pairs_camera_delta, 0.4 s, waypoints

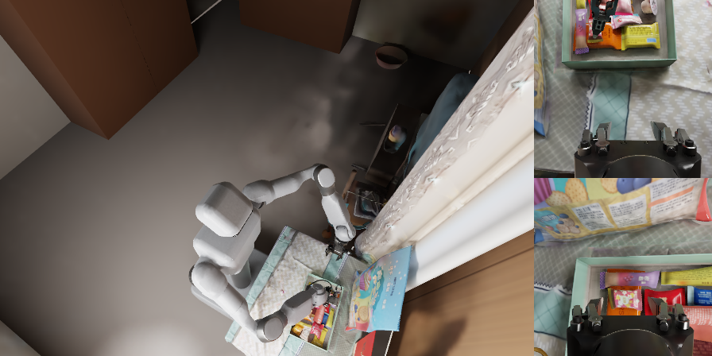R 369 697 1695, 40 38 84, -32 91 -26, 64. L 388 483 1742, -10 67 73, -92 -35 20, 56. Camera 1858, 0 -54 -84

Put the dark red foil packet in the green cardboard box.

R: position x=-1 y=-3 z=-6 rotation rx=+0.0 ry=+0.2 rz=+0.0 grip=-1 | L: position x=+0 y=+0 z=+0 rotation rx=-0.3 ry=-0.5 rz=-0.2 grip=+1
